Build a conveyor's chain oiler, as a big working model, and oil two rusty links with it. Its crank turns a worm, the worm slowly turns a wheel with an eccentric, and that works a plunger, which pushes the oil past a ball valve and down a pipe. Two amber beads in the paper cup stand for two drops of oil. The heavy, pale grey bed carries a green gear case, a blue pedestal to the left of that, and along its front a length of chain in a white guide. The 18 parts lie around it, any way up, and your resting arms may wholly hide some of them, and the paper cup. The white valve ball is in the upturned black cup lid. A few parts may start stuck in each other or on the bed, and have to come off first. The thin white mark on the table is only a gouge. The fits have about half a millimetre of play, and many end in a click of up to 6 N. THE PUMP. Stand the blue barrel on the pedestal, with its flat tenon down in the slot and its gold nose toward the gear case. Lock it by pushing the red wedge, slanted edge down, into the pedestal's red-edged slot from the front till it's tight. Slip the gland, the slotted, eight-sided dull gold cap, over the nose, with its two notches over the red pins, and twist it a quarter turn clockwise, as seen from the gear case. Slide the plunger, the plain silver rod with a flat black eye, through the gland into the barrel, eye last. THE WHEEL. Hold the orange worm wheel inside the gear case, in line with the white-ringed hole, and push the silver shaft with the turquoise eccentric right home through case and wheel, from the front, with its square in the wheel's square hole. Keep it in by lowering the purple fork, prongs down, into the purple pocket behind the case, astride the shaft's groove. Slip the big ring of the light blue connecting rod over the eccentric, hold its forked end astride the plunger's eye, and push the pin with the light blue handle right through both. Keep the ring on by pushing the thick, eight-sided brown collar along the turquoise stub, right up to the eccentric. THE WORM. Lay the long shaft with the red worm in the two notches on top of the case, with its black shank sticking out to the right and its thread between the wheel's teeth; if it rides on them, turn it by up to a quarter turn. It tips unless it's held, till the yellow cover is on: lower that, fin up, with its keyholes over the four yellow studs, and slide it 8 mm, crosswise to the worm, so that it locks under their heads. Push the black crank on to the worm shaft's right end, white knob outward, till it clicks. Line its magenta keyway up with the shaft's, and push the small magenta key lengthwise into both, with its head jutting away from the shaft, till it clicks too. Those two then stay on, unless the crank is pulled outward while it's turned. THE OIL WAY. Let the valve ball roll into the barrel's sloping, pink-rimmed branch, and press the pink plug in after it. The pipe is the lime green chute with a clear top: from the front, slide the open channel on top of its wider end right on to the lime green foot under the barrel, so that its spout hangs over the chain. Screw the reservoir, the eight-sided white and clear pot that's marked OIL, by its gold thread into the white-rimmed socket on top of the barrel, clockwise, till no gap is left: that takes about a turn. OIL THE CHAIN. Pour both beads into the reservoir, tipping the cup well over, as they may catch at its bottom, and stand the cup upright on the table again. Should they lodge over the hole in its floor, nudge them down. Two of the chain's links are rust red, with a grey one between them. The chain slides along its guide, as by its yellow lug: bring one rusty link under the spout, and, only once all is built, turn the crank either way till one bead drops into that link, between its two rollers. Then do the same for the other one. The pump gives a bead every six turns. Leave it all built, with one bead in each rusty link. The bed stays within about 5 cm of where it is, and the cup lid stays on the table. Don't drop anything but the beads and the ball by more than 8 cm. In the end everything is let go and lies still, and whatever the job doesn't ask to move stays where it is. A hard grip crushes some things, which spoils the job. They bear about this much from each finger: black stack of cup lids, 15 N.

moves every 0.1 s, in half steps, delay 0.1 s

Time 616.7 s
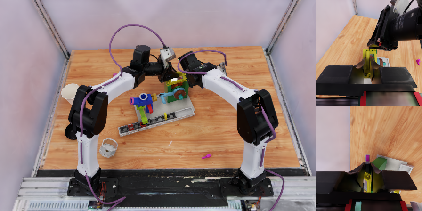C559 R535706410527571565523561424018 L517697406592529525526497404027

R503516495 L500498509504496500537
R503514495 L505484512508498498533
R503514495 L503484515508496498522
R503514495 L507468520515498494500
R503516495 L513428526526500487500
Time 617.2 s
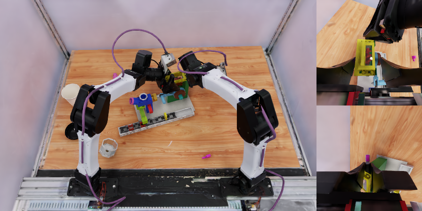C559 R535706410527571565523561424018 L515707402589539522529487405080

R503514495 L516412525530502483500
R503514495 L516412525530502483500
R503514495 L498420515530502487500
R503514495 L480432503527502492500
R503514495 L464452491523502497500
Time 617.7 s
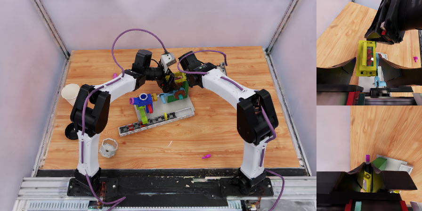C559 R535706410527571565523561424018 L516704404590536524529491405080

R503516495 L455484482517502503500
R503514495 L459510486509502505500
R503514495 L474528492507504504500
R503514495 L487532495505504503500
R503514495 L492534493504506500500
